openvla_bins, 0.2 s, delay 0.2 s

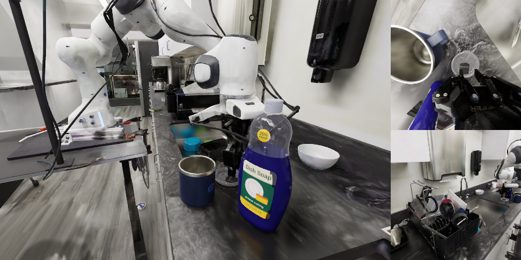R 114 112 515, 4 94 33, 50 -30 81, 40. Camera 464, 0 -94 -33

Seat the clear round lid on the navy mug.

123 134 130 128 127 131 115
